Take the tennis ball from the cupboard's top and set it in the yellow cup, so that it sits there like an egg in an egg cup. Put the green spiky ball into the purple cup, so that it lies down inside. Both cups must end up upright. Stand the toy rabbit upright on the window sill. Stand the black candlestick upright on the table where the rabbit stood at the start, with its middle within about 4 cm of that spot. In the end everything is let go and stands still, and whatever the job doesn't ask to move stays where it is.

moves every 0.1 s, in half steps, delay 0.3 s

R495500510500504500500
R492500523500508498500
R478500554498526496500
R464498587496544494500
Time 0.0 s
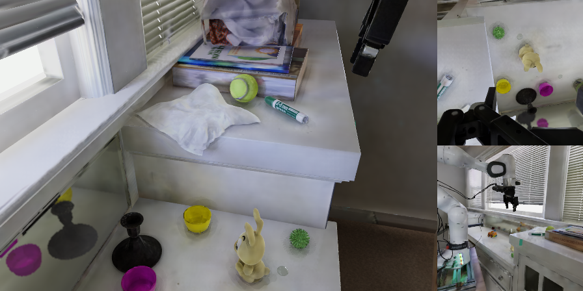C532 R546544368474596493469485406088e653480294

R455494618493566490500
R448492634493582486500
R442492637491590483500
R438492633491594483500
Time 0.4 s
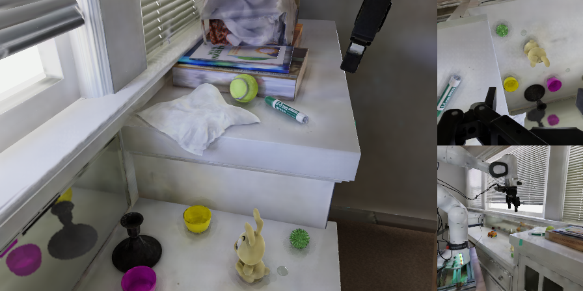C532 R544544373475597495457484411088e649477296

R435498625489596483500
R433502619489596485500
R430512616489598485500
R428518612489598485500
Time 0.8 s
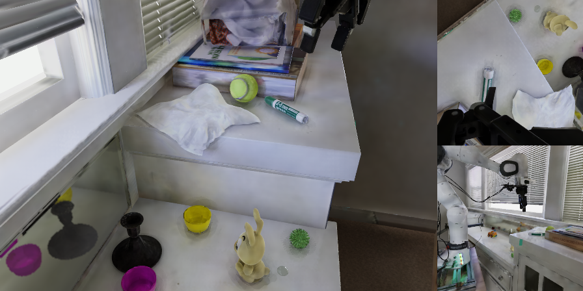C532 R538543391481598501422485439088e633470303

R424526612489598485500
R424532614489596483500
R422542616489592483500
R419550620489588483500
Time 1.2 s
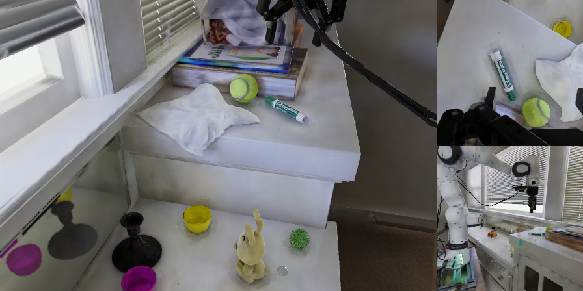C532 R529545406489599503402489483088e615467313

R430556606491564485500
R440560589493544488500
R462554559495524492500
R478542534496514496500
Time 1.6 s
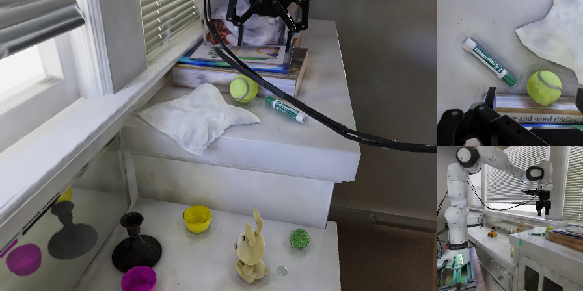C532 R518552421496600502404496528088e599470327

R489518517496508500500
R493502509498506502500
R494492504
R494490502
